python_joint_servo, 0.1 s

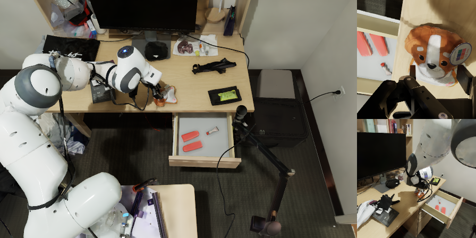R joints 36 53 -48 -114 41 153 46, 597 -201 84, 6 -32 -94, 98 19 0, 60. Camera -67 -272 1080, 45 -2 -89, -4 -100 0
arm.servo_j([0.620, 0.923, -0.846, -1.985, 0.715, 2.671, 0.803])
arm.gripper.move(0.060)

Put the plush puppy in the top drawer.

arm.servo_j([0.630, 0.942, -0.853, -1.973, 0.713, 2.672, 0.809])
